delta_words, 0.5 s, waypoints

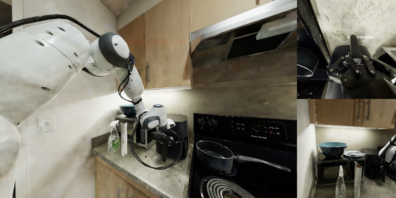R 127 359 633, 19 93 32, -86 0 51, 34. Camera 483, 0 0 100, 100 2 0

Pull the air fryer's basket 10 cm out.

R left 16 down 2 near 28 tipnear 1 tipleft 1 close 34
